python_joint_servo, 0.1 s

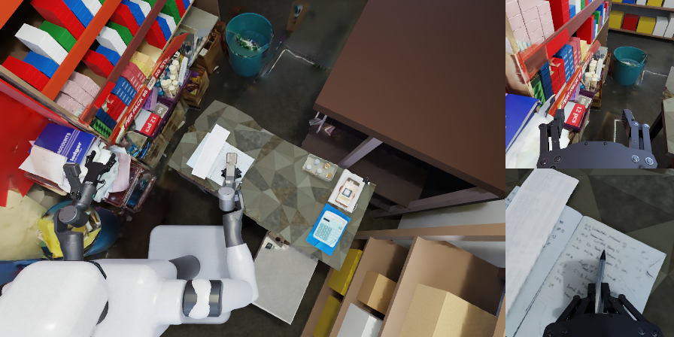R joints -7 20 -9 -103 35 48 -23, 453 -270 21, 67 -4 -74, -6 -100 0, 8. L joints 21 8 -4 -121 -8 24 -8, 470 229 192, 96 -14 -26, -14 -99 1, 72. Camera 143 -358 1225, 24 0 -97, -1 -100 0
right.servo_j([-0.118, 0.351, -0.161, -1.801, 0.614, 0.832, -0.408])
right.gripper.move(0.008)
left.servo_j([0.371, 0.143, -0.077, -2.104, -0.146, 0.417, -0.132])
left.gripper.move(0.072)

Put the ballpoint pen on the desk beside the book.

right.servo_j([-0.124, 0.377, -0.125, -1.855, 0.647, 0.901, -0.397])
right.gripper.move(0.000)
